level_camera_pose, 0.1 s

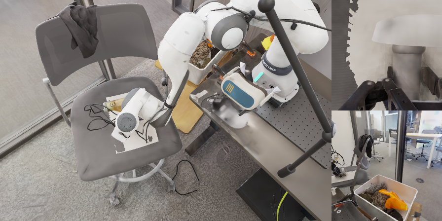R -170 1088 500, -11 89 44, 96 -1 26, 49. Camera 1218, 0 89 45, 100 0 0
R457772375489589544596499526049

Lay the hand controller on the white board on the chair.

R457772375488589544596500527049
